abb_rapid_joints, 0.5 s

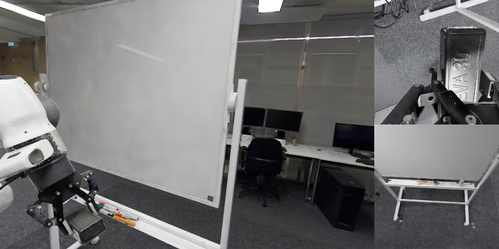R joints -83 -51 0 -154 13 124 19, 86 -367 372, 21 -35 -91, 92 -24 31, 52. Camera -186 -717 680, 92 36 -17, 37 -93 7
MoveAbsJ [-83.0,-51.1,0.3,-154.1,12.6,123.7,19.2], vmax, fine, tool0;
g_MoveTo 51.9;

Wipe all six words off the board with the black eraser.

MoveAbsJ [-77.5,-39.0,3.2,-149.9,14.0,129.6,23.4], vmax, fine, tool0;
g_MoveTo 11.7;
